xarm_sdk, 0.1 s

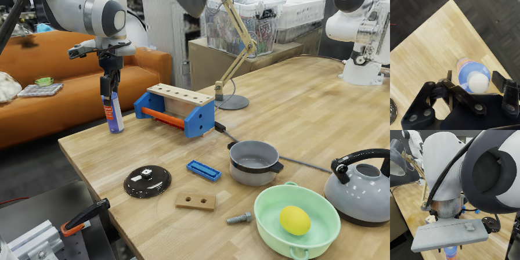R 341 515 118, -18 11 -98, 52 85 0, 76. Camera 169 -337 451, 43 75 -49, 85 -52 -5
arm.set_servo_cartesian([341.3, 514.8, 118.0, -179.9, -12.0, 148.7])
arm.set_gripper_position(737)

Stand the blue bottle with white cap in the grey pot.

arm.set_servo_cartesian([341.0, 514.5, 118.6, -179.9, -12.0, 148.7])
arm.set_gripper_position(698)
